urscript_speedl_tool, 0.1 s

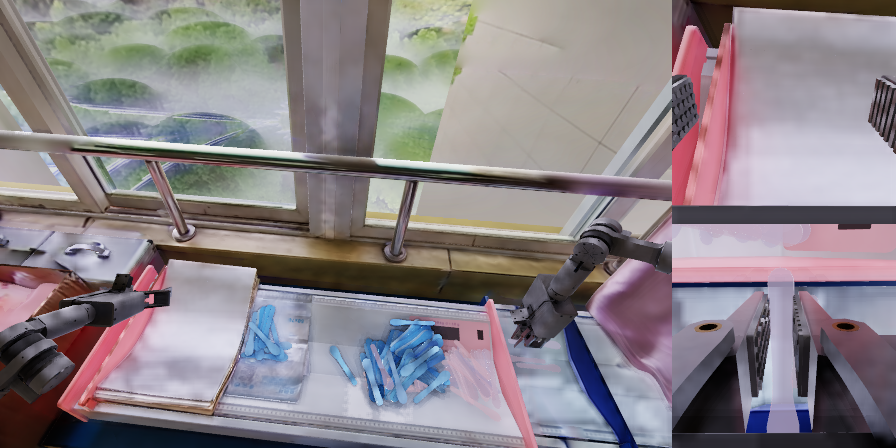R 464 726 367, 5 100 0, 9 0 100, 12. L -420 647 439, 2 69 72, 100 1 -4, 81. Base. Camera 808, 2 69 72, 100 -3 0

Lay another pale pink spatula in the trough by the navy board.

speedl(in_tool([-0.053, -0.004, 0.003, 0.00, 0.00, 0.00]), a=5) # right
rq_move(221) # right
speedl(in_tool([0.000, 0.000, 0.000, 0.00, 0.00, 0.00]), a=5) # left
rq_move(0) # left
set_base([0.000, 0.000, 0.00])
